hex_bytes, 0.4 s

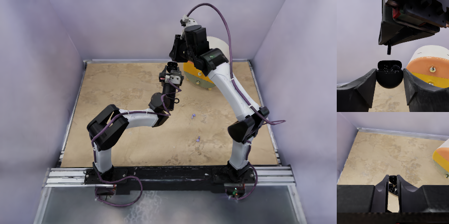R 22 578 615, -43 43 79, 89 32 31, 15. L 17 635 582, 12 -38 92, 99 8 -10, 49. Camera 950, 0 87 49, 100 0 0

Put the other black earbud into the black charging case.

7FD7FB7FB800800800FFF800800800800800800EE4
